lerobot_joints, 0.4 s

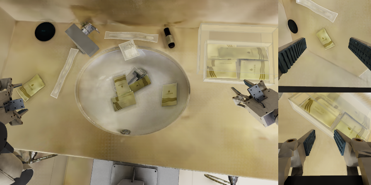R joints -5 43 121 103 -17 -32 -76, 485 -383 49, 59 21 -78, 57 -79 22, 38. L joints 37 116 101 98 -143 131 82, 374 316 141, 41 19 -89, -88 -16 -44, 76. Camera 280 -126 743, 22 11 -97, 10 -99 -9
{"right_j1.pos": -4.7, "right_j2.pos": 43.2, "right_j3.pos": 121.2, "right_j4.pos": 102.8, "right_j5.pos": -17.2, "right_j6.pos": -31.5, "right_j7.pos": -76.0, "right_grip.pos": 51, "left_j1.pos": 37.2, "left_j2.pos": 116.1, "left_j3.pos": 100.7, "left_j4.pos": 98.2, "left_j5.pos": -143.0, "left_j6.pos": 130.8, "left_j7.pos": 82.3, "left_grip.pos": 100}

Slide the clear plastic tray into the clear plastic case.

{"right_j1.pos": -30.0, "right_j2.pos": 45.1, "right_j3.pos": 129.4, "right_j4.pos": 107.6, "right_j5.pos": -33.9, "right_j6.pos": -70.4, "right_j7.pos": -49.9, "right_grip.pos": 62, "left_j1.pos": 37.2, "left_j2.pos": 116.1, "left_j3.pos": 100.7, "left_j4.pos": 98.2, "left_j5.pos": -143.0, "left_j6.pos": 130.8, "left_j7.pos": 82.3, "left_grip.pos": 100}
